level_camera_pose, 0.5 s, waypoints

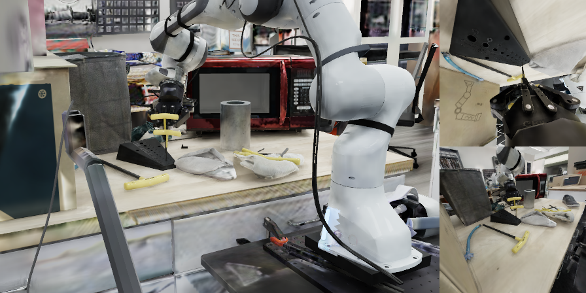R -159 321 1381, -7 71 -70, 100 0 -10, 3. Camera 415, 0 25 97, 100 0 0
R460580595493571430600500490003

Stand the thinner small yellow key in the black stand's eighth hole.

R458584597494572431600501491000
